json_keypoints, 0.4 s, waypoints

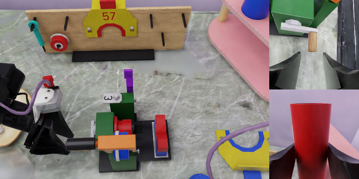R 438 -391 435, 95 19 24, 19 -98 6, 57. L 210 157 118, -14 -87 -47, -94 -3 33, 46. Camera 5 -10 706, 51 1 -86, 1 -100 -1
{"right": {"points": [324.1, -414.6, 406.2, 431.1, -353.7, 432.7, 445.3, -429.0, 437.3]}, "left": {"points": [226.3, 261.3, 174.8, 178.8, 156.0, 128.6, 241.0, 157.9, 107.2]}}

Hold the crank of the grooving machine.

{"right": {"points": [336.4, -458.1, 405.8, 442.0, -424.1, 461.8, 442.3, -488.8, 463.0]}, "left": {"points": [226.3, 261.4, 174.6, 179.0, 156.0, 128.6, 240.9, 157.9, 107.2]}}
